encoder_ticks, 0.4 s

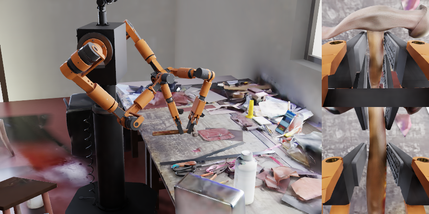R joints 128 -110 -126 -81 0 105 26, 396 32 97, 33 8 -94, 26 -97 1, 28. L joints -131 -111 132 -56 -32 107 -66, 441 45 97, -32 -10 -94, 26 -96 1, 24. Camera 474 -1776 895, -10 93 -34, 99 10 0
3510,802,615,1126,2047,3245,2339,28,563,784,3553,1409,1682,3269,1293,24

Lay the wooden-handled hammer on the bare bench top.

3526,805,604,1108,2064,3272,2356,50,564,785,3552,1409,1683,3270,1293,0
